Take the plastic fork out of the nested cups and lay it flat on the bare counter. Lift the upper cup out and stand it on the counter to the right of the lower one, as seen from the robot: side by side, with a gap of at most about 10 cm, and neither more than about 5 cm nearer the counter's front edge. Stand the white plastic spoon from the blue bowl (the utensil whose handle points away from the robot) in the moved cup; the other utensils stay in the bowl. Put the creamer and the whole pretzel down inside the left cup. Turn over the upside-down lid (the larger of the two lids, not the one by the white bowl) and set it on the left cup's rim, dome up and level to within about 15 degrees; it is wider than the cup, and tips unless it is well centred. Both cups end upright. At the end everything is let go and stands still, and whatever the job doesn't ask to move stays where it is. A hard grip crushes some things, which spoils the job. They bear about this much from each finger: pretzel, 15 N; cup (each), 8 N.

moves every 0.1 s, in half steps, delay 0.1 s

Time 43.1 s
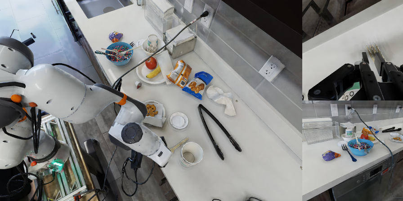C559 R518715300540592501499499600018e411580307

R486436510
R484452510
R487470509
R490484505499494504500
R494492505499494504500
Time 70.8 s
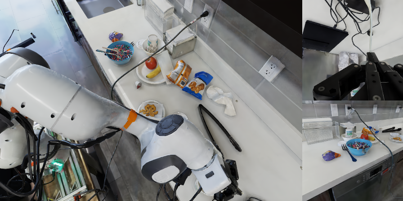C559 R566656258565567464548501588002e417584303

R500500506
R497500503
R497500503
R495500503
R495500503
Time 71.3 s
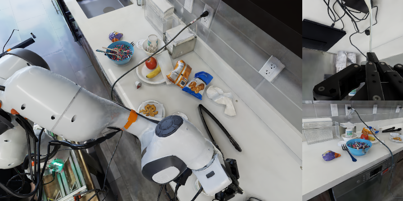C559 R567656259566566466546500589002e418584303

R495500503
R495500503
R495500503
R495500503
R495500503
R493520502
R493538502
R493558502
R496570501
R500580500
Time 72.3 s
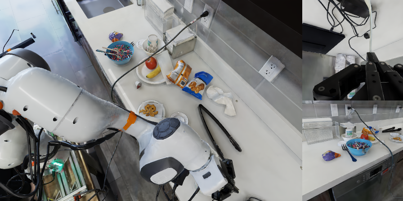C559 R565662260566567467545500589002e419584303

R504584501
R506584502
R506582500
R508580500
R508578500
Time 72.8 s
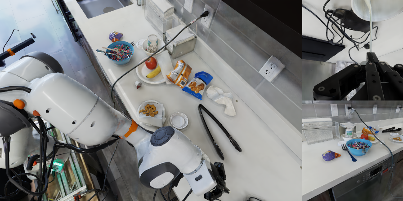C559 R563677260566568467545499589002e424588306

R508568500
R508558500
R511536499
R511518499
R511506499498502499520
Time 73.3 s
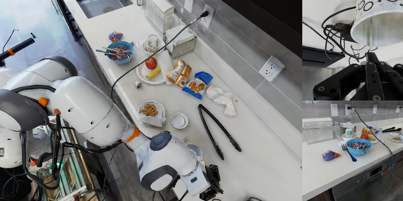C559 R563687260566568467545500589002e430593310

R511500499498502499520
R511498499498502499518
R511498499498502499508
R511498499
R509500497
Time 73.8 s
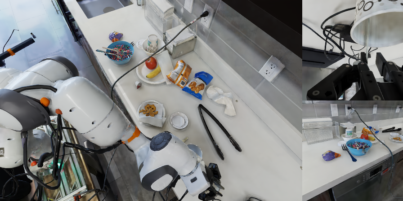C559 R563687261566567467545499589022e430593310

R508502496
R505504497
R503504499
hold
hold
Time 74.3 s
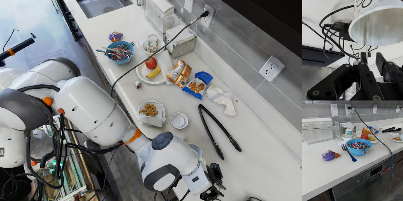C559 R565687260566567466546500589022e431594310

hold
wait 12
R491472503
R483446507
R471406514500500500505
R457376522500498500505
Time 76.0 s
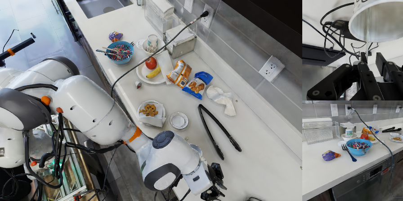C559 R565682260566567465547500588023e427591310

R441388542501494504500
R429414562501488511500
R412458594501480517500
R403490623499474523500
R396508646501470525500
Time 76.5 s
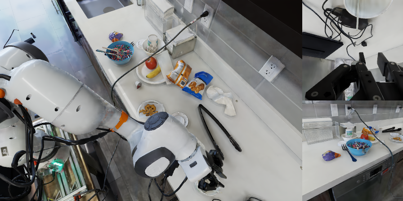C559 R556667271565569468542503591027e413581308

R392512659500466527500
R390510661500464527507
R389506656498464527507
R388504652498464527506
R391502651498464527500
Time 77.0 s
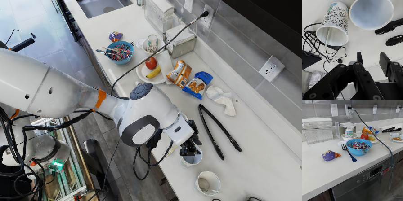C559 R539670301557579479524509597034e398575305

R391504651500464527500
R393504651500466527500
R395506652500466527507
R399506651501466525507
R402506650501466525505
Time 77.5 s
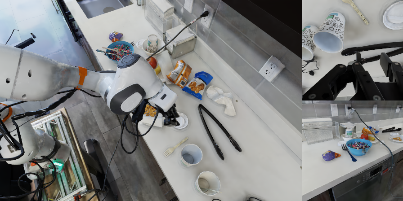C559 R521671330546588487502513599042e388573303

R404506648501466525500
R405506646502466528500
R407506647502466528500
R410506648501466525506
R416502650501466525506
